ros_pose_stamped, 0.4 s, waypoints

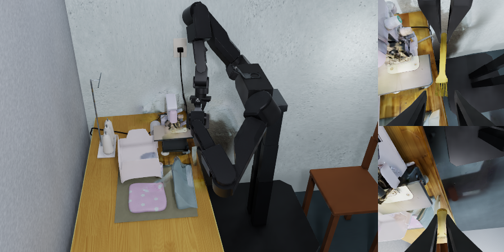R 237 -41 186, 5 32 -94, -98 21 2, 11. L 260 66 199, -11 -71 -70, -99 15 0, 38. Camera 444 1510 1188, -8 -82 -56, -100 10 0
right_pose: {position: {x: 0.2370, y: -0.0408, z: 0.1865}, orientation: {x: -0.618, y: 0.768, z: 0.111, w: 0.124}}
right_gripper: {position: 0.0111}
left_pose: {position: {x: 0.2596, y: 0.0656, z: 0.1994}, orientation: {x: 0.603, y: -0.698, z: 0.251, w: 0.294}}
left_gripper: {position: 0.0383}

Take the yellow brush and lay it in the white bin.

right_pose: {position: {x: 0.2425, y: -0.0253, z: 0.1865}, orientation: {x: -0.635, y: 0.752, z: 0.113, w: 0.137}}
right_gripper: {position: 0.0000}
left_pose: {position: {x: 0.2561, y: 0.0499, z: 0.1874}, orientation: {x: 0.605, y: -0.695, z: 0.256, w: 0.292}}
left_gripper: {position: 0.0400}
